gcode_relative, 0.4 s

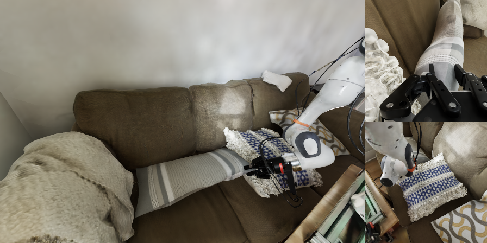R 368 120 323, 52 71 -48, 38 31 87, 40. Camera 148 672 937, 69 -45 -57, -51 -86 6

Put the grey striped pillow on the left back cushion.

G91 G1 X-0.3 Y1.0 Z0.6 A0.4 B-0.4 C0.0 S0.3
